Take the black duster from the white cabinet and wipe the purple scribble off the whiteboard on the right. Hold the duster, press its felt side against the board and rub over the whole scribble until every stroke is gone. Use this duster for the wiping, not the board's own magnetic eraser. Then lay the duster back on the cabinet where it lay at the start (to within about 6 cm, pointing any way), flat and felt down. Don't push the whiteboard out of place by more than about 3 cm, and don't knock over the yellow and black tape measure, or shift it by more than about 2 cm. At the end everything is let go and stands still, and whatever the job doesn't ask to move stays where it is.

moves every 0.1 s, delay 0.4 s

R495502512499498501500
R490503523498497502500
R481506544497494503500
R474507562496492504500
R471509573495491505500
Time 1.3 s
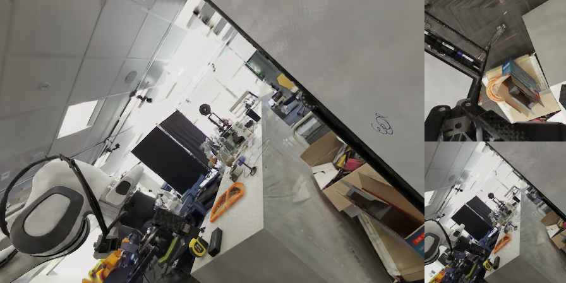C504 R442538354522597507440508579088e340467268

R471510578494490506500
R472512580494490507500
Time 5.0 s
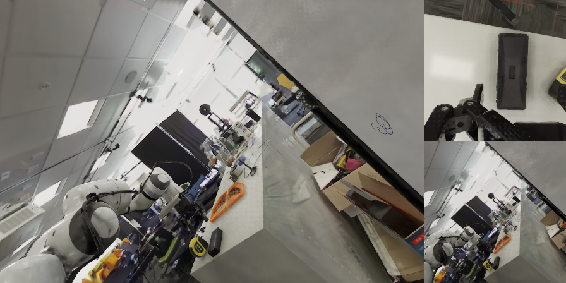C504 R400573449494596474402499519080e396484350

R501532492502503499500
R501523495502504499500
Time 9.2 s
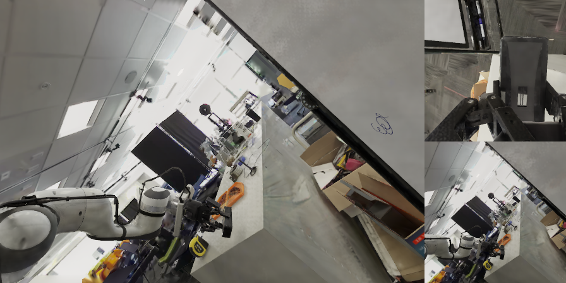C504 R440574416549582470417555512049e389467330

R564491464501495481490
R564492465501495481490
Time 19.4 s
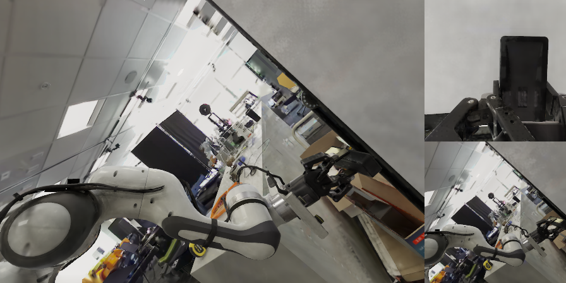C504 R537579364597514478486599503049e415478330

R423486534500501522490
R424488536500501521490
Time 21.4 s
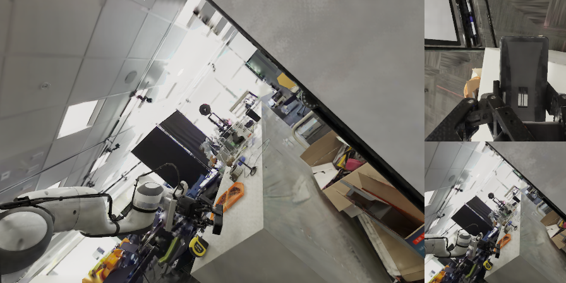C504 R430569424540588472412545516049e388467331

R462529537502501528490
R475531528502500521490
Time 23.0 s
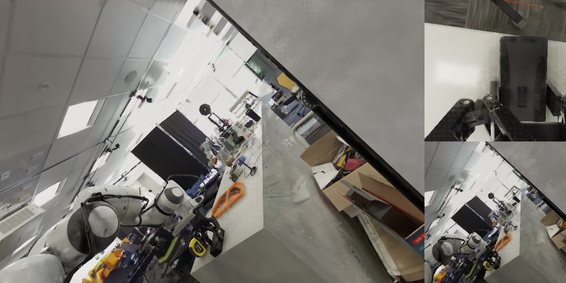C504 R403594442497596472402503522060e397485350

R499499506
R500499504
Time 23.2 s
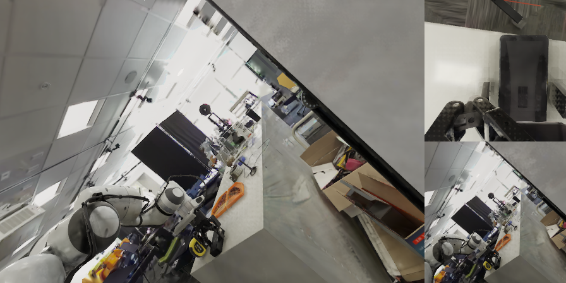C504 R403594442497596472402503522070e397485350

hold
hold
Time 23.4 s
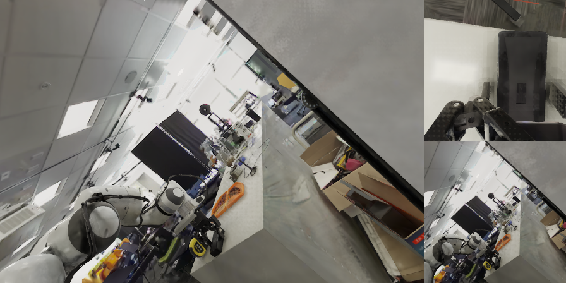C504 R402594444496596473402501522070e397485350

hold
hold
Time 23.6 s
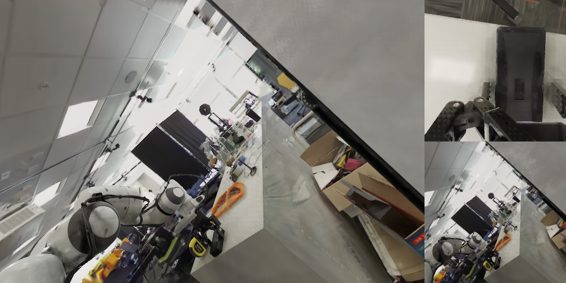C504 R402594445494597475402500521070e397485350

hold
hold
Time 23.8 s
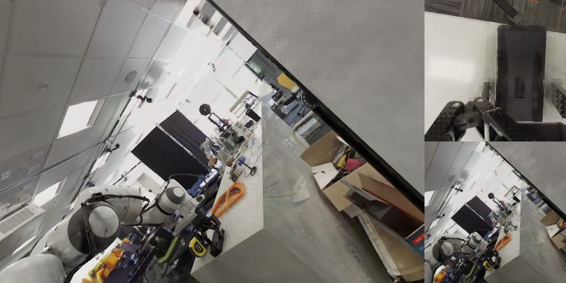C504 R402594445494597475402500521070e397485350

hold
R500488500
R500475500
R499456499
R499440496
R498436494
R498439492
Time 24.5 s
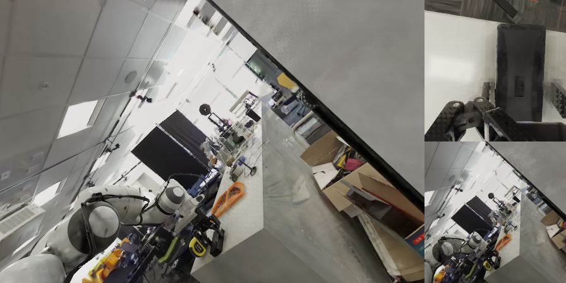C504 R402593446494597476402499521070e397485350

R498459492
R498478492
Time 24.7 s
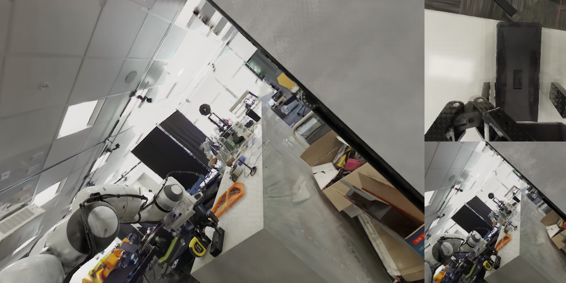C504 R403589447494597476402499522070e397484349

R498492492
R498498492
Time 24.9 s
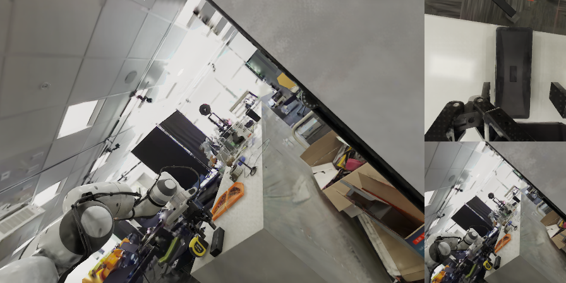C504 R403580447494597476402499522070e396482348

R498498492
R499498494
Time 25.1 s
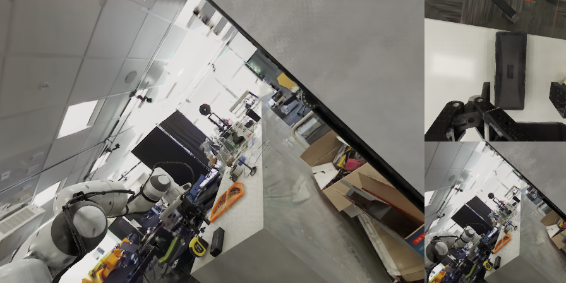C504 R403573447494597477402499522070e395480346

R499498496
R500498497
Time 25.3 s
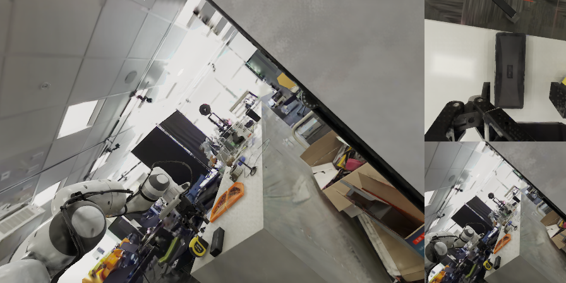C504 R403572447494597477402499521070e394480346

R501498498
R502499498
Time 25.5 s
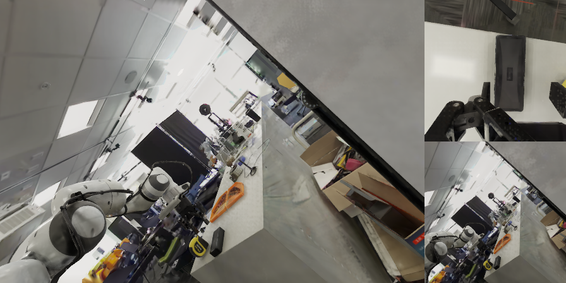C504 R402572446494597475402500521070e394480346

R502499498
R501499498
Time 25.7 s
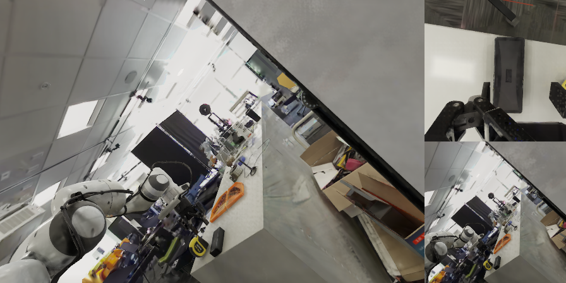C504 R402572445494597475402499521070e394480346

hold
hold
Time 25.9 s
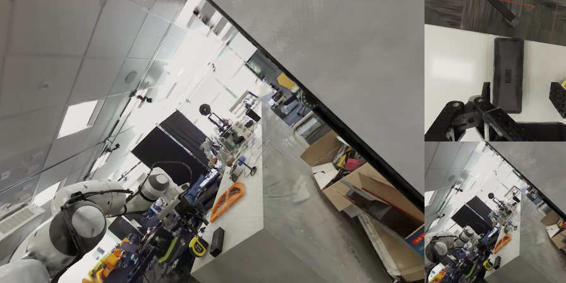C504 R402572445494597475402499521070e395480346

hold
hold
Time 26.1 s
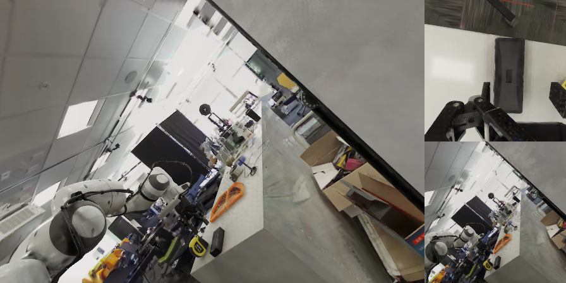C504 R402572445493597475402499521070e395480346

hold
hold
R502501501
